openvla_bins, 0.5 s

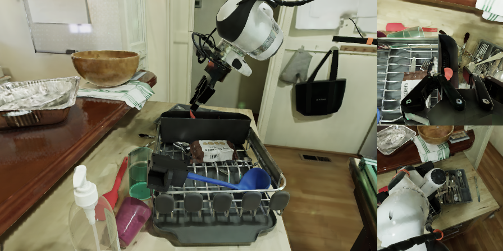R 17 -71 729, -54 76 37, -4 -46 89, 43. Camera 454, 4 -89 -45

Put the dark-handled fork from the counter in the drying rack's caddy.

86 108 158 122 157 116 92
